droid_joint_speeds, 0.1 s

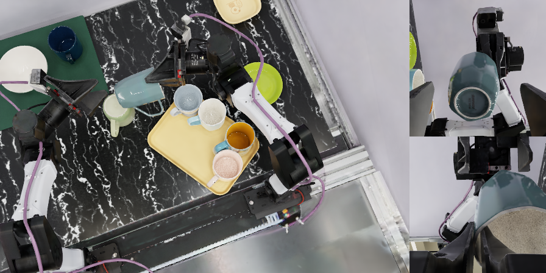R joints 12 93 66 23 -60 88, 367 -59 320, 32 95 -3, -1 -2 -100, 7. L joints -10 97 59 38 50 -91, 404 79 285, 50 -87 1, 0 1 100, 88. Camera -20 -58 1306, 20 -7 -98, -35 -94 0

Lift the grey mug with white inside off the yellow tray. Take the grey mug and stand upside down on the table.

[0.00, 0.01, 0.01, 0.00, 0.00, 0.00, 1.00, -0.01, -0.03, -0.02, 0.01, -0.04, -0.05, 0.00]
